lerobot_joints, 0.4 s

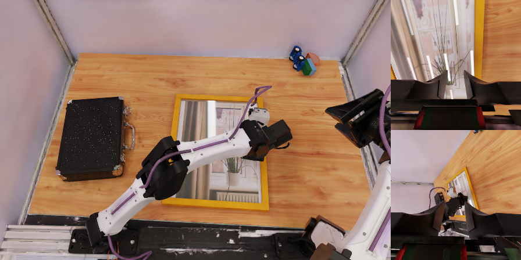R joints -32 56 76 -60 -40 31, 245 -318 325, 84 22 -50, -29 -60 -74, 54. L joints -64 139 123 -58 -32 -50, 287 -129 56, 58 1 -82, -13 -99 -11, 45. Camera -171 12 950, 51 3 -86, 2 -100 -2
{"right_j1.pos": -32.3, "right_j2.pos": 56.4, "right_j3.pos": 76.0, "right_j4.pos": -60.4, "right_j5.pos": -39.8, "right_j6.pos": 30.6, "right_grip.pos": 59, "left_j1.pos": -63.7, "left_j2.pos": 138.7, "left_j3.pos": 123.5, "left_j4.pos": -58.3, "left_j5.pos": -31.6, "left_j6.pos": -49.5, "left_grip.pos": 49}

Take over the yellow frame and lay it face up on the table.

{"right_j1.pos": -32.3, "right_j2.pos": 56.4, "right_j3.pos": 76.0, "right_j4.pos": -60.3, "right_j5.pos": -39.8, "right_j6.pos": 30.6, "right_grip.pos": 60, "left_j1.pos": -62.2, "left_j2.pos": 119.2, "left_j3.pos": 108.1, "left_j4.pos": -48.9, "left_j5.pos": -26.1, "left_j6.pos": -36.6, "left_grip.pos": 58}
